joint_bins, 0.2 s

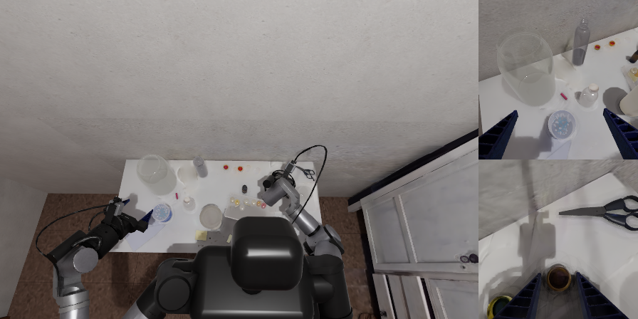R joints -33 -22 33 -97 5 90 -19, 463 -211 12, 55 -33 -77, -50 -86 1, 43. L joints 65 51 70 -129 125 53 136, 245 418 291, 75 -31 -58, -38 -93 0, 103. Camera 47 31 1208, 40 1 -92, 1 -100 0

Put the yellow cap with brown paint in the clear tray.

128 128 128 128 128 128 128 40 128 128 128 128 128 128 128 255
